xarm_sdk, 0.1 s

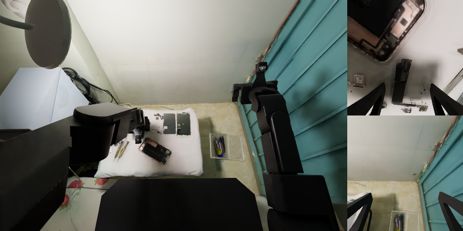R 605 -271 315, 84 -8 -53, -1 -99 14, 99. L 551 195 19, -1 4 -100, -15 99 4, 63. Base. Camera 217 22 778, 49 -1 -87, -1 -100 0
right.set_servo_cartesian([605.3, -270.8, 314.7, 165.5, -56.9, 11.7])
right.set_gripper_position(843)
left.set_servo_cartesian([550.8, 194.6, 19.1, 177.7, 0.0, -171.5])
left.set_gripper_position(538)
base.move(0.0, 0.0, 0.0)

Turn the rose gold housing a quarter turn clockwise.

right.set_servo_cartesian([605.2, -270.8, 314.4, 165.5, -57.0, 11.8])
left.set_servo_cartesian([546.1, 196.3, 35.2, 177.4, 1.5, -162.6])
left.set_gripper_position(610)
base.move(0.0, 0.0, 0.1)
